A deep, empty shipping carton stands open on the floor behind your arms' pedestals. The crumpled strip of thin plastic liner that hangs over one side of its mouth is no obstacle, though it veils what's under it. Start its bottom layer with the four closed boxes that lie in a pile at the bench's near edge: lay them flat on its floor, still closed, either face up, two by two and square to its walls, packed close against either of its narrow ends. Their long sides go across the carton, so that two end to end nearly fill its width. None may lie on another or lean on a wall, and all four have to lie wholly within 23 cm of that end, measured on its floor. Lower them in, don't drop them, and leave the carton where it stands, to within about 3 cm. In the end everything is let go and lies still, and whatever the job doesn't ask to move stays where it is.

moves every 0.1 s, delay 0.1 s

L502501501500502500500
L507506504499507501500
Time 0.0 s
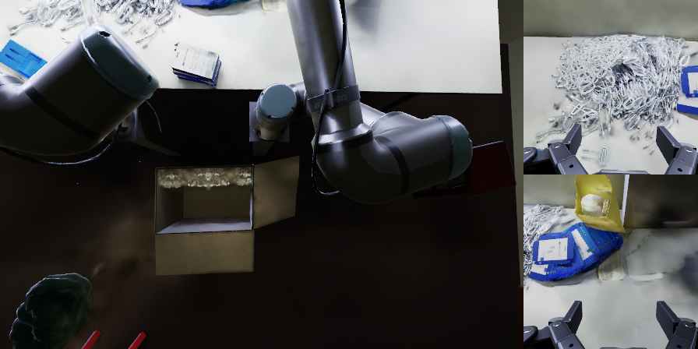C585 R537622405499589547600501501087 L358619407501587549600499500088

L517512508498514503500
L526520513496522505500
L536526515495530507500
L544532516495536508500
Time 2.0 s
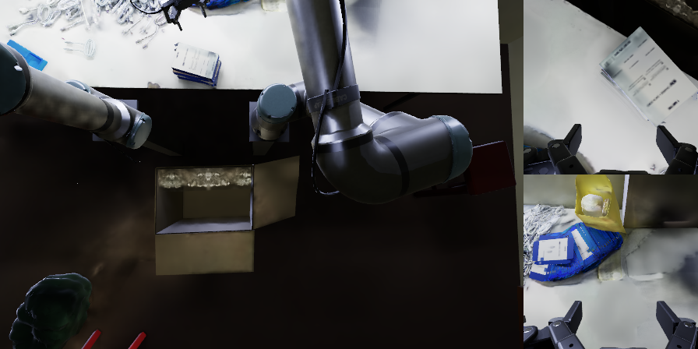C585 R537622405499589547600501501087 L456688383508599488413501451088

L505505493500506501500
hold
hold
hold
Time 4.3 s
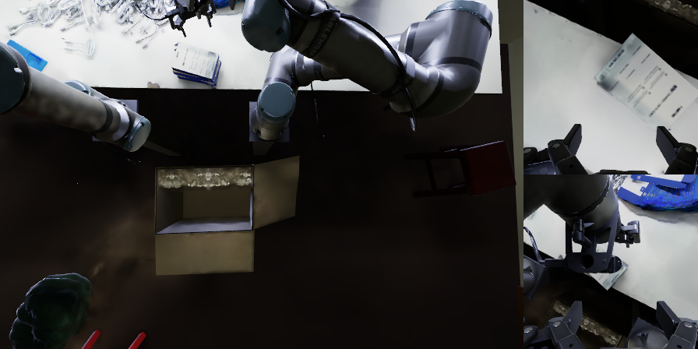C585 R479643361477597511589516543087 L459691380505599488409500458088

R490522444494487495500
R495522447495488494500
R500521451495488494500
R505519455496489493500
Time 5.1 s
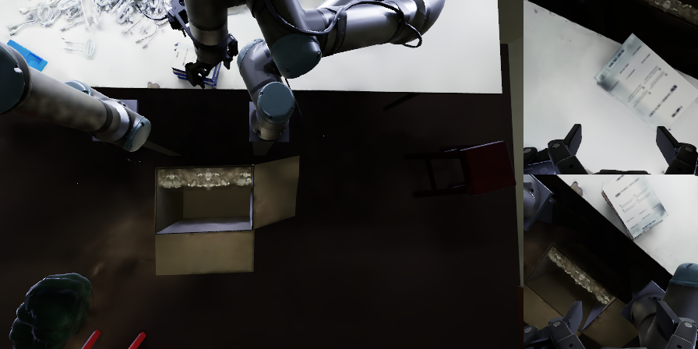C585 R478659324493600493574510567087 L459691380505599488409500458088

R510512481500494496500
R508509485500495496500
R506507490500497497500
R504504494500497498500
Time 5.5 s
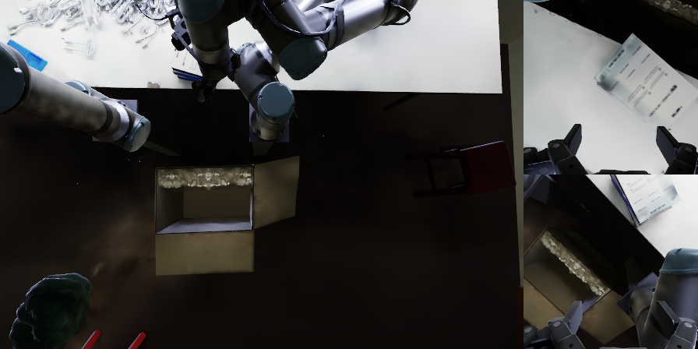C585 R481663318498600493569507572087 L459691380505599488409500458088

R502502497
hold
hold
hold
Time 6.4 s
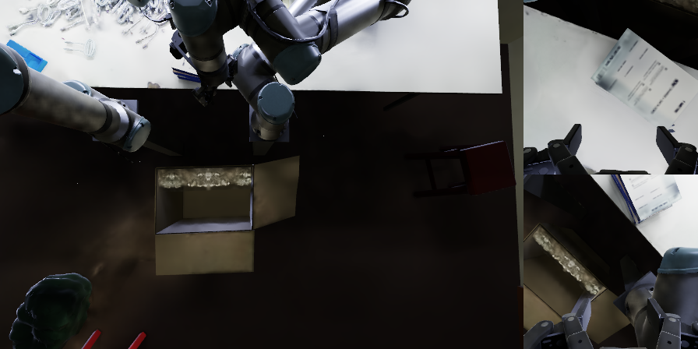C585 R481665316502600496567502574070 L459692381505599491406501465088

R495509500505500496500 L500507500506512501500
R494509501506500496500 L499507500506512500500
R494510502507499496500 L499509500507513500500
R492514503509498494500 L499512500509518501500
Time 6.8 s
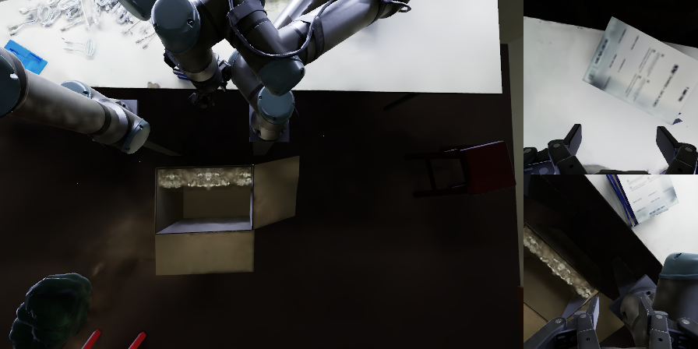C585 R478670316509599505566491574051 L458695381503600500401503485088

R493514504509498494500 L499512501509518501500
R493514504510498494500 L499511501509518501500
R493513504510498495500 L499512501509518501500
R494513504510498495500 L499511500509518501500
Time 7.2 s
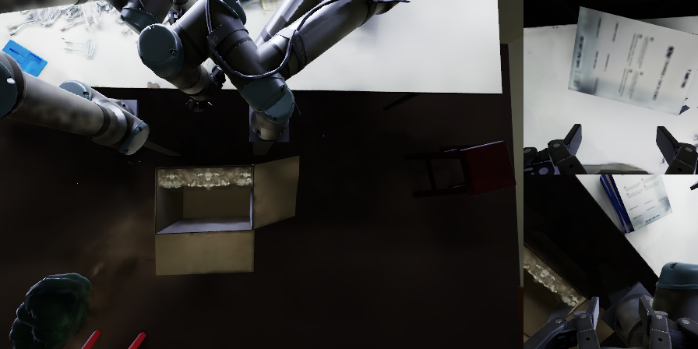C585 R476674317516597517563477574051 L458700382503599511400503508088

R494513504510499495500 L499512500509518501500
R494514504510498495500 L499513500506511501500
R493514505511498494500 L500513500502505500500
R493514505511497494500 L499514499
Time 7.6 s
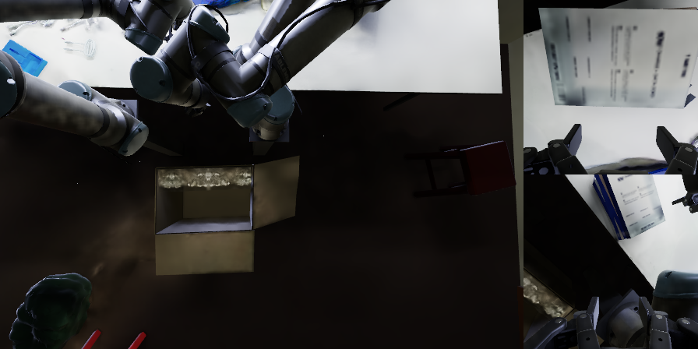C585 R473679319521593530559464572051 L458704382505598520403500526088

R495511504509498496500 L499511499
R495510504509497496500 L499512497
R496511505509497496500 L499513496
R497509504507498496500 L499512496
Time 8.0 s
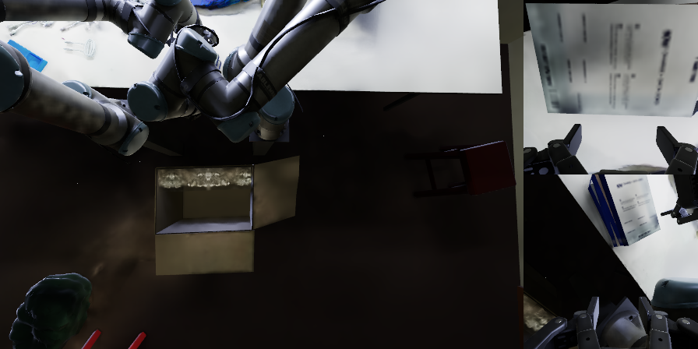C585 R471683320525587542554452569051 L458708382506598519403500526088

R497507503506499497500 L498506495
R496508504507498497500 L498501494
R494511506510497496500 L498500490
R494512506512496495500 L498501488500502501500
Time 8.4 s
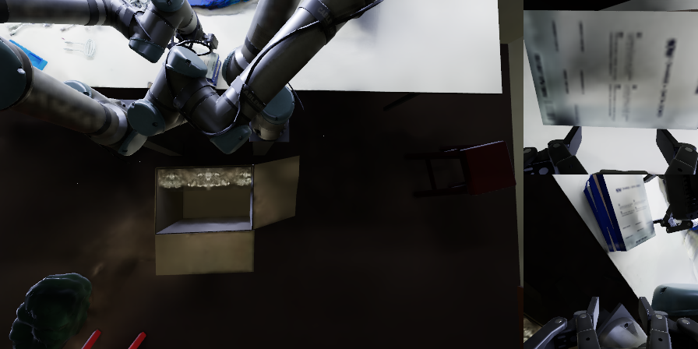C585 R470686322528583549551444566051 L457710380506598519403501526088

R494513507513496494500 L497501486
R497509505509497496500 L497501491
R497509506508496496500 L497500490500502500500
R496510506510495496500 L497500488500503500500
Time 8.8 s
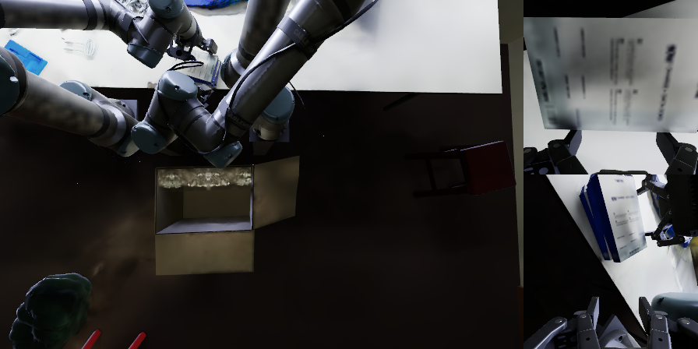C585 R468690324530573562544432559051 L457710376505598519404500528088

R495512507512495495500 L498500486500504500500
R494512508513495495500 L499500491
R494512509513494494500 L499499496
R494511508512494495500 L499499499
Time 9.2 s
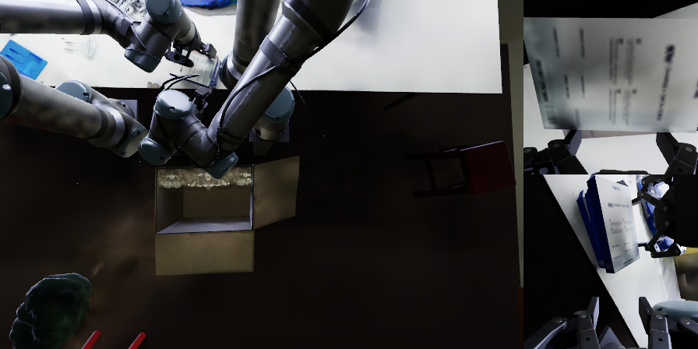C585 R466695327529560574535421550051 L456710372506598519405500531088

R495510508512494495500 L501495502
R495510508513494494500 L502492505
R495509508512494494500 L503491506
R495508507511494495500 L502491507496499501500
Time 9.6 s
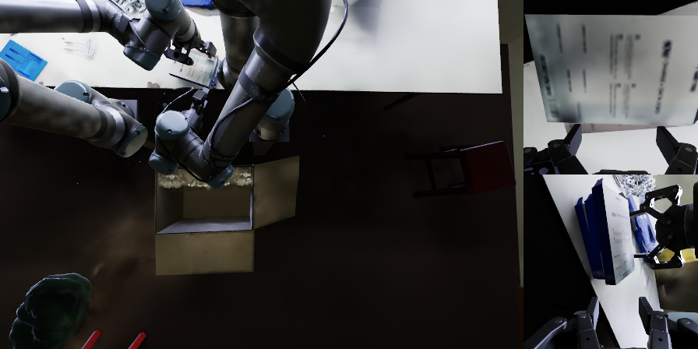C585 R464698329527547584527413541051 L456708373506598519405500531088

R495507507510494496500 L501490507493498502500
R495508507510494496500 L501489508490498503500
R497505505508496497500 L501493505493499502500
R497505504507496497500 L501493505493499502500
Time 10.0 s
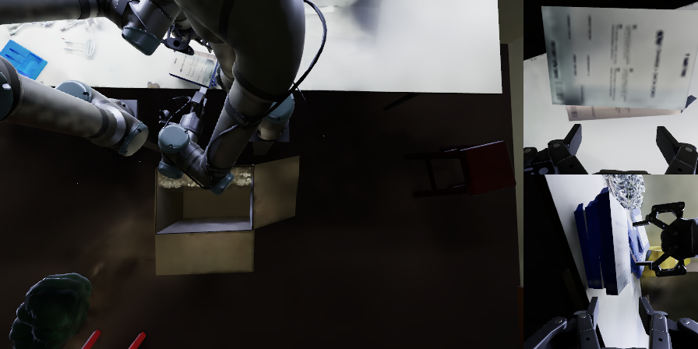C585 R462701332522533592518406529051 L457704376503599510404500529088

R497504504507496497500 L500494504494499502500
R496505505507495497500 L501493505493499503500
R497504504506496497500 L501495504494500502500
R497504504506496497500 L501495504494500502500
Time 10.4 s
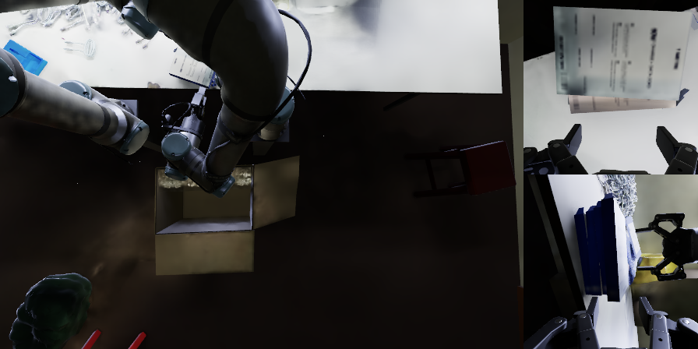C585 R461702333519525595514404523051 L457702377501600503404500528088

R498503503504497498500 L500496503495500501500
R497503503505497498500 L500497502496499501500
R497503503505497498500 L500498502
R497503503506497497500 L500498502498499501500
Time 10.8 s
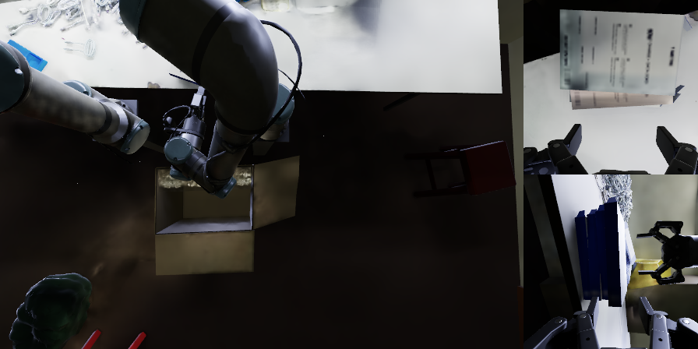C585 R460704334515517597509402516051 L457700379499600496404500528088

R497502503504497498500 L500498502498500501500
R498502503504497498500 L500498501497500501500
R498502503504497499500 L500498501
R498502502504498498500
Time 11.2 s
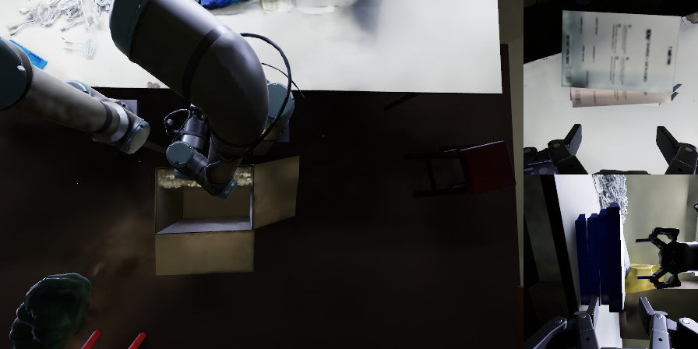C585 R459704335512511599506401511051 L457699379498600494404500527088

R498502502503498499500 L500499501499500501500
R499502501
R499502501502499499500 L501499501498500501500
R499501501502499499500 L500499501
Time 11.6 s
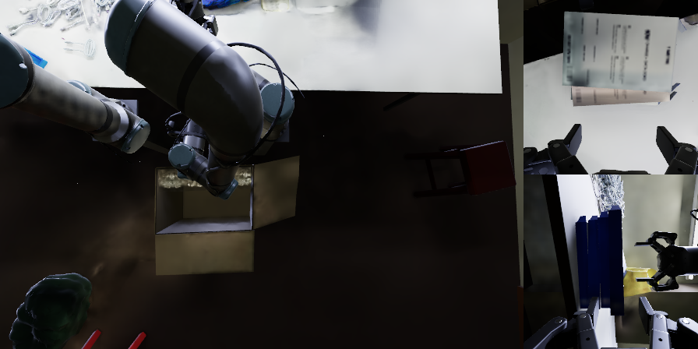C585 R459705336510508599504400507051 L457699380498600492404500527088

R498501502503498498500 L500498501497499500500
R498501502502498499500 L500498501
R498502502503498499500 L501498502498500501500
R499502502503498499500 L501499502498500501500
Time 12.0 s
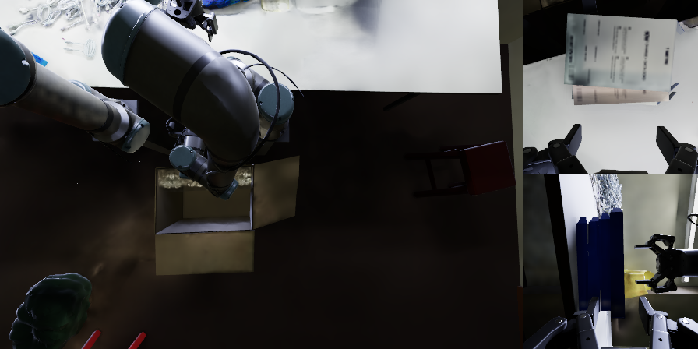C585 R458706337508504600502400504051 L458698380498599490403501526088

R499502502503498499500 L500499501
R499501502502498499500 L500499501498500501500
R498501501502498499500 L500498501498500501500
hold
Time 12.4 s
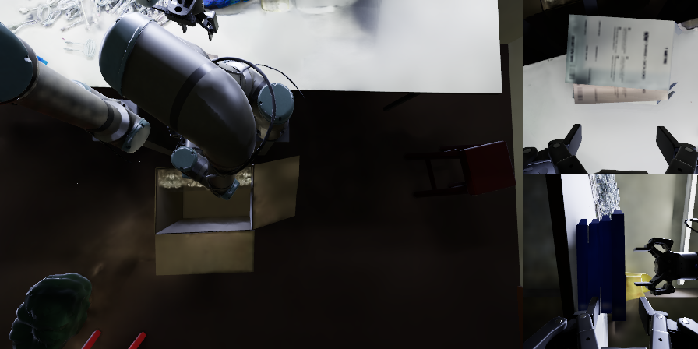C585 R458706337505501600501400501051 L458697381497599487403500526088

hold
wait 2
R501500506
R501500512
R502499517500501500500
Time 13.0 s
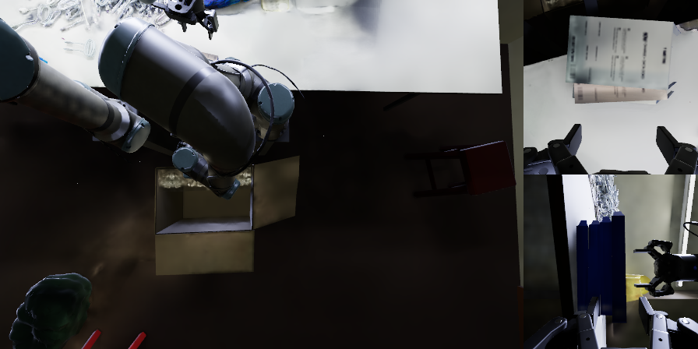C585 R458706338504500600500400500051 L458697381496599486403500526088

R502499517
R503499517
R503499517500501499500
R502499512
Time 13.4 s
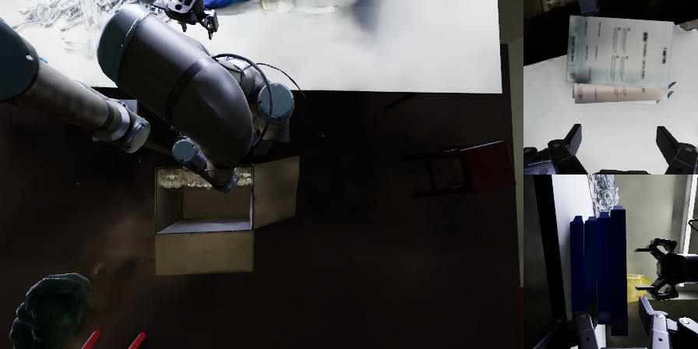C585 R458706344505500600500400500051 L458697381496599486403500526088

R501500506500501500460
R500500501500500500460
R500500500500500500460
R500500500500500500466
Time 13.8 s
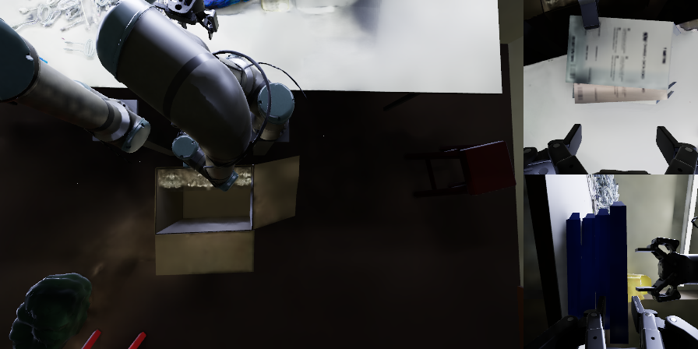C585 R459706346506500600500400500027 L458697381496599486403500526088

R500500500500500500480
R500500500500500500480
R500500500500500500480
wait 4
R500494500
R500488500
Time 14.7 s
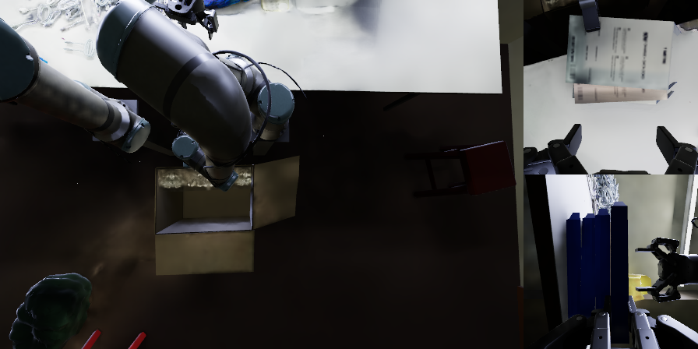C585 R459705346506500600500400500020 L458697381496599486403500526088

R501488494
R501492489
R501495484
R500495484
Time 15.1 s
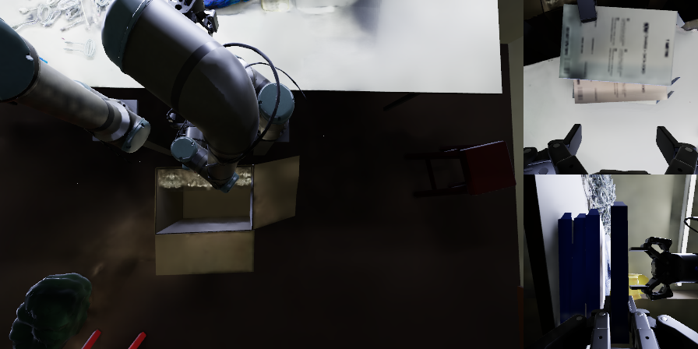C585 R459702344506500600500400500020 L458697381496599486403500526088

R500495484
R500495484
R501495485
R501496487
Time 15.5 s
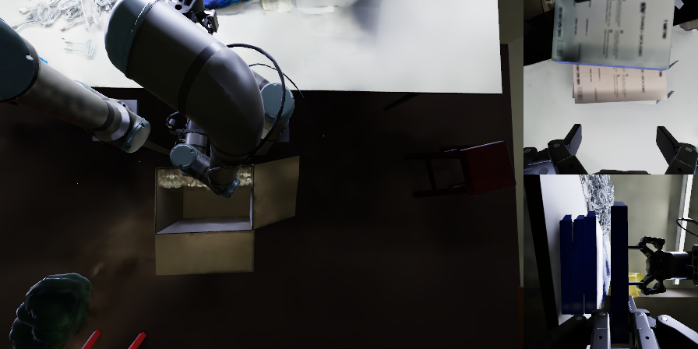C585 R459700339506500600500400500020 L458697381496599486403500526088

R501496488
R500496489
R500496489
R500497491
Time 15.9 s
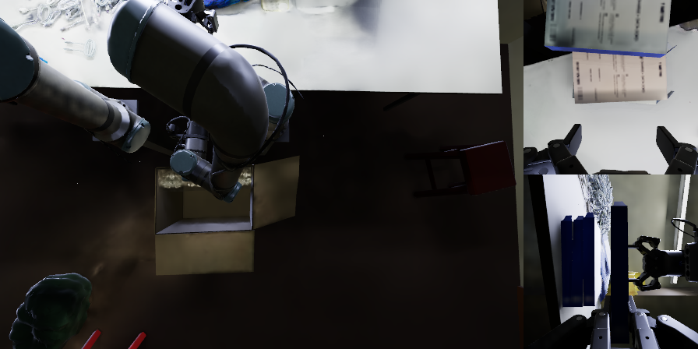C585 R460699334506500600500400500020 L458697381496599486403500526088

R500497491
R500497492
R500497492
R500498493
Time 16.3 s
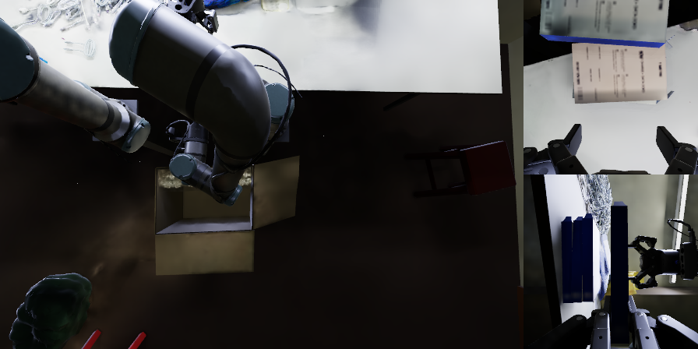C585 R460698331506500600500400500020 L458697381496599486403500526088

R500498494
R500498495
R501498495
R501499495
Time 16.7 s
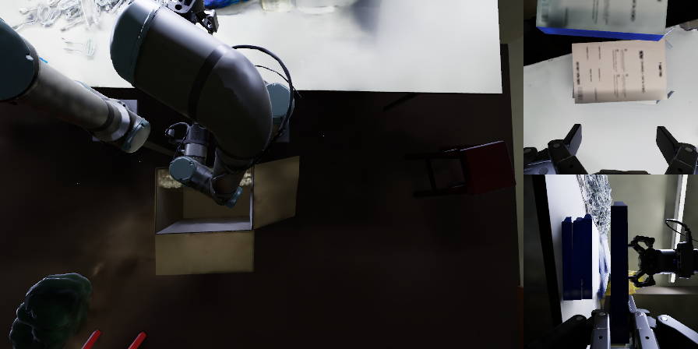C585 R460697329506500600500400500020 L458697381496599486403500526088

R500499496
R500499497
R500499497
R500499497
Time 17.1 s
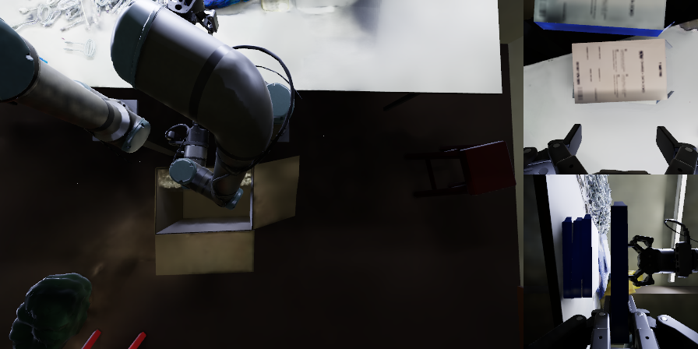C585 R460696328506500600500400500020 L458697381496599486403500526088

R500499496
R500499497
R500499497
R500499497
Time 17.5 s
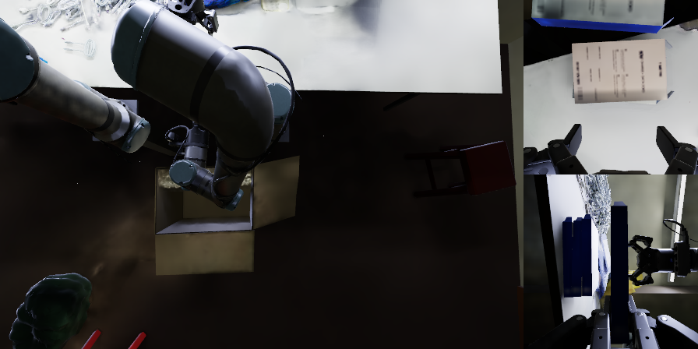C585 R460696327506500600500400500020 L458697381496599486403500526087

R500499497
R500499497
R500499497
R500499496
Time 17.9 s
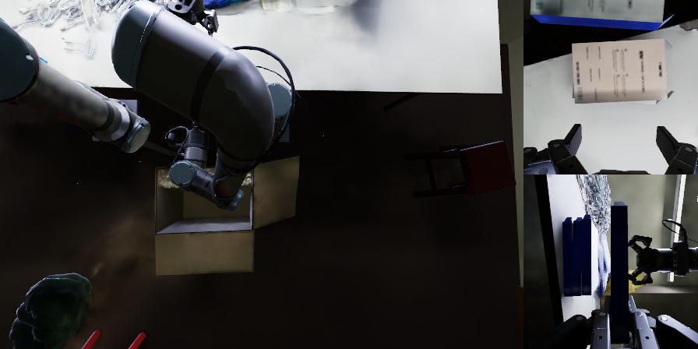C585 R460696326506500600500400500020 L458697381496599486403500526087

R500499497
hold
hold
hold
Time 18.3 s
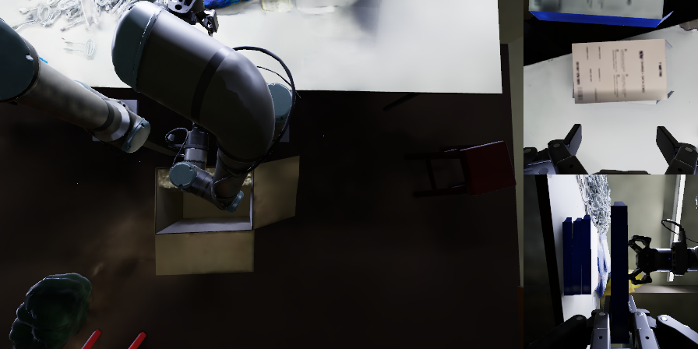C585 R460696325506500600500400500020 L458697381496599486403500526087

hold
R502504497499502502490
R506515489496507507490
R512531475492514514490
R517547459489522521490
R518561442487529526490
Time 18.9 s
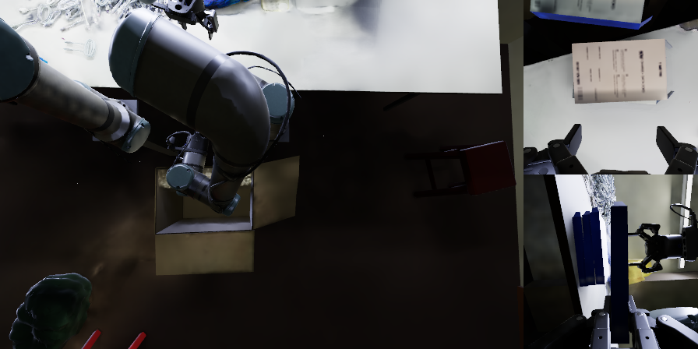C585 R462700321514506599508400504020 L458697381496599486403500526087

R515572425486536528490
R509578410486541528490
R500579397486544526490
R490575389486545523490
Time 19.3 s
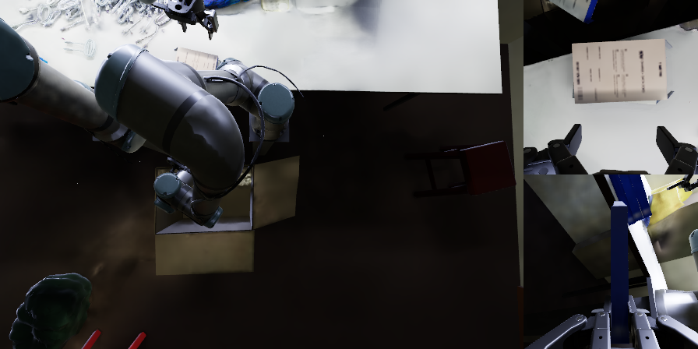C585 R468729290551537578549413509020 L458697381496599486403500526087

R479566386486545519490
R472555390487543514490
R468542401488538509490
R468530418490531505490
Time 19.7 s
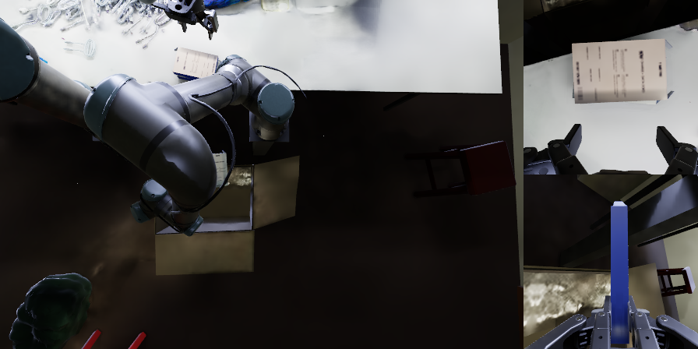C585 R461752249571562533568427489020 L458697381496599486403500526087

R473519439492523503490
R482511464495515501490
R493505485498507500490
R498502498
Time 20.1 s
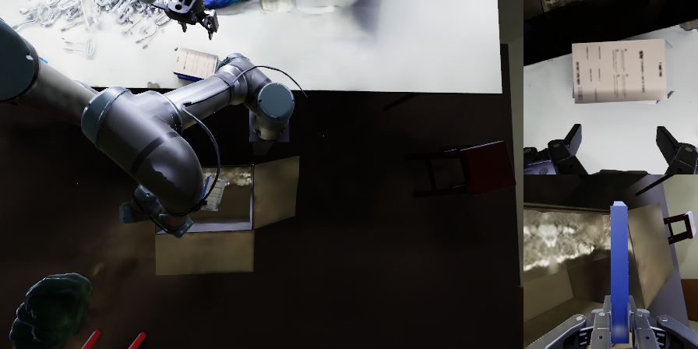C585 R453758228574566507566428478020 L458697381496599486403500526087

hold
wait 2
R500506499
R500521493500498501490
R502544484500497501490
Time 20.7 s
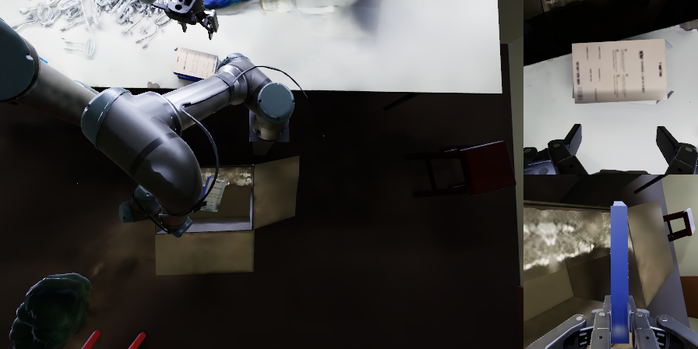C585 R453760227575566506566428477020 L458697381496599486403500526087

R505568478500495502490
R511588476500494502490
R518605477500493503490
R526618482501493503490
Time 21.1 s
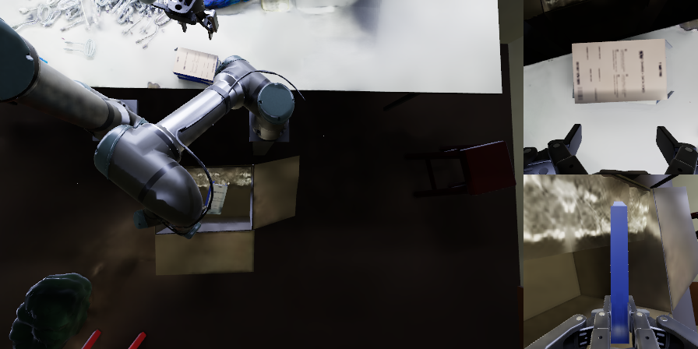C585 R454781221573568510568429481020 L458697381496599486403500526087

R534627491501492504490
R541631502500492504490
R547629514500492504490
R550622525500493503490
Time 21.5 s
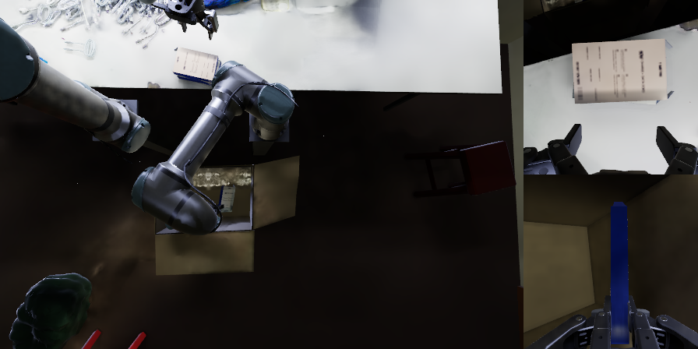C585 R468832217568572517574433489020 L458697381496599486403500526087

R550611534500493503490
R546596538500494502490
R539578538500495502490
R530557533500496502490
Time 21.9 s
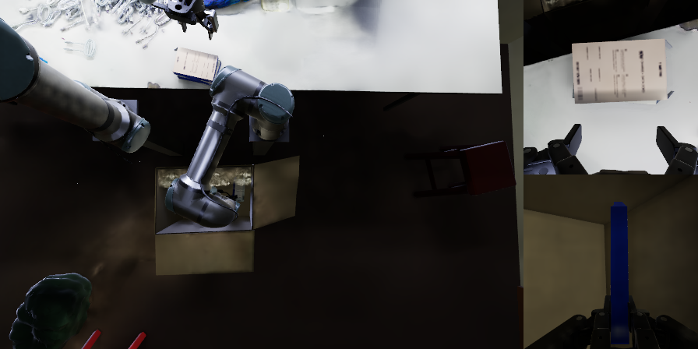C585 R485871229563574523577436495020 L458697381496599486403500526087

R519535522500497501490
R509515510
R502503502
hold
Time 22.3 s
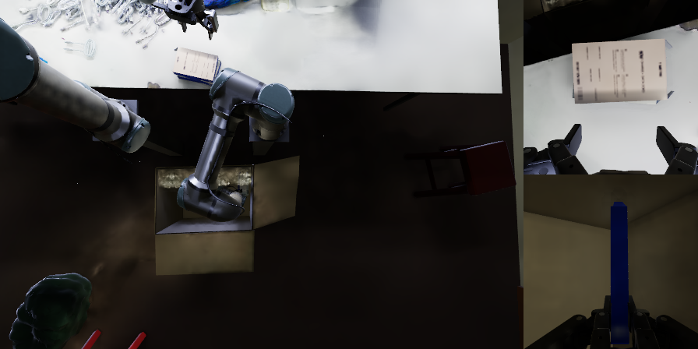C585 R491884236562575525578437497020 L458697381496599486403500526087

hold
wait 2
R503504502499500499490 L499505500503499499500
R505509505499500498490 L499509501506499498500
R507513508499500497490 L498512501508498498500
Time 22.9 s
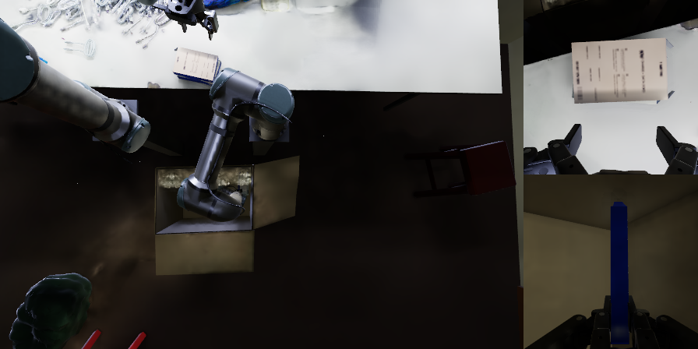C585 R491884237562574524577436498020 L458698381497599488403500525087

R507513509500500496490 L499511501508499498500
R506510507 L499508500506499499500
R505511504 L499509500507499498500
R504513502 L499510501508498498500
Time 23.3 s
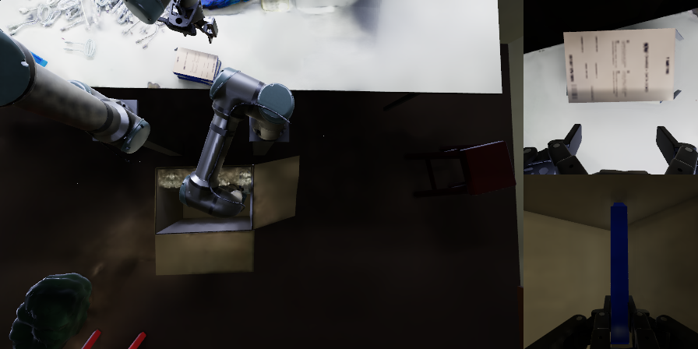C585 R493888239565572524575433498020 L457702381499600496403500524087

R504512501 L499509501507499498500
R503506502500500500532 L500507501506499499500
R502502502500500500532 L499508500506499499500
R501501502500500500532 L499511500508498498500
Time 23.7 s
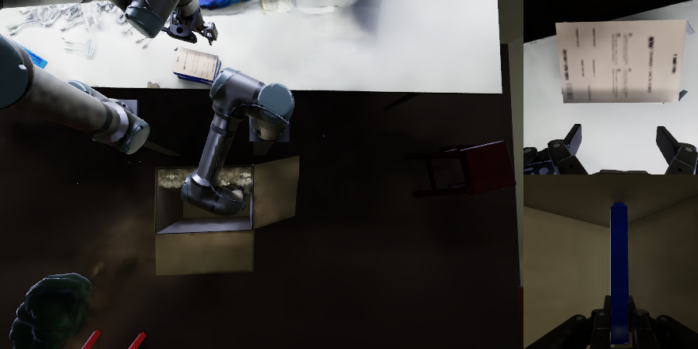C585 R494891239565572524575433499025 L457705381501600506403500522087

R501501501500500500522 L498513501509498498500
R498506501500500500510 L499513501509498498500
R495511501 L498513500509498498500
R495510502 L499508500505499498500
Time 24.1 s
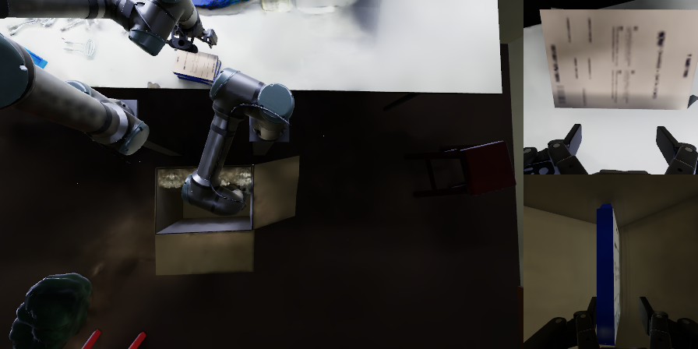C585 R494892239565572524575434499052 L456709382503599516402500520087

R494510502 L499507499
R493511502 L500508498
R491514502 L500511497
R493514502 L499507495
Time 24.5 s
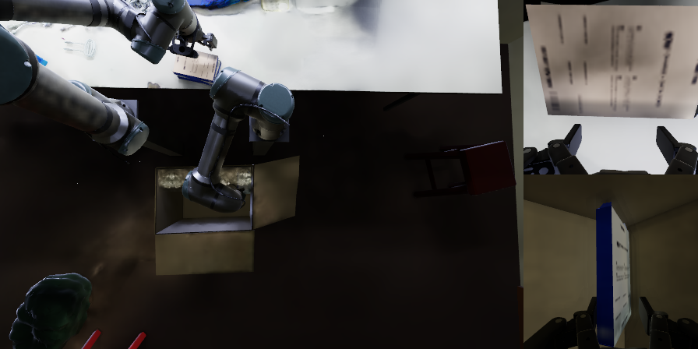C585 R492896239565572524575433499052 L456713381504598520402500519087

R494515502 L499502495
R495512502 L499500495
R492506502 L497500493500496500500
R488501502 L493500489500491500500
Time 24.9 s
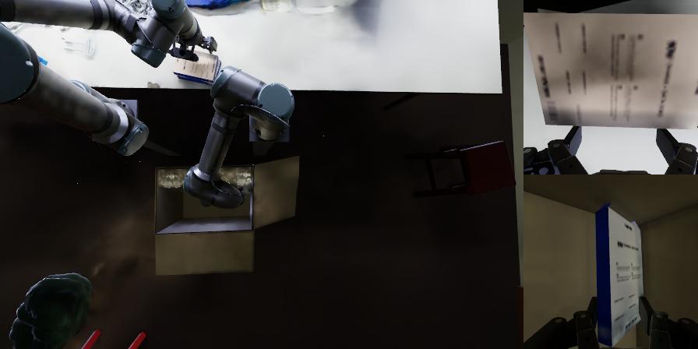C585 R489901239565572524575433499052 L456714379504598520402500519087

R487500502 L492499488501489500500
R491500506501499500500 L493499488501490500500
R496500511502498500500 L494499489500491500500
R499500515503498500500 L494499488500491500500
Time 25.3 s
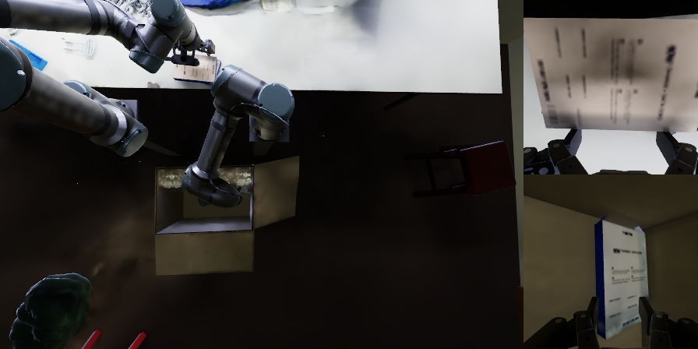C585 R486901241565572525575433499052 L453714375501598521400500507087

R499500513 L495499491500493500500
R499500512502498500500 L497499495500496500500
R499500514502497500500 L499498499
R499500511502497500500
